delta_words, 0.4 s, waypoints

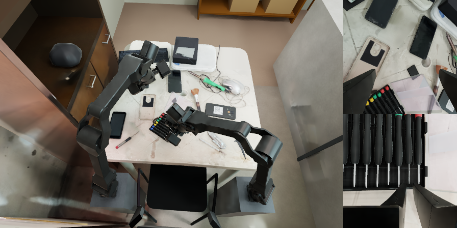R 37 832 404, -19 90 39, 56 -23 80, 9. L -83 657 543, 13 87 48, 86 -33 38, 78. Camera 866, 0 87 50, 100 0 0

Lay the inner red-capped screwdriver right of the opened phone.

R left 6 down 12 away 9 tipaway 0 open 1 L right 0 tipaway 0 open 8
